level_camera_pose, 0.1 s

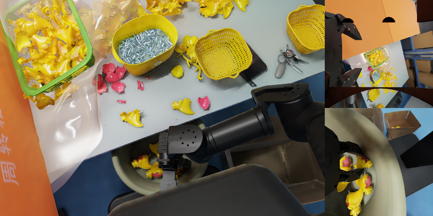R 58 924 60, 21 97 -11, -97 22 6, 55. L -390 222 119, -5 83 56, 100 3 3, 108. Camera 753, 0 95 31, 100 0 0
R515731265521597489403522506055 L403555280495583556600503503108

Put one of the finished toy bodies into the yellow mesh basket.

R515729265521597489403522506014
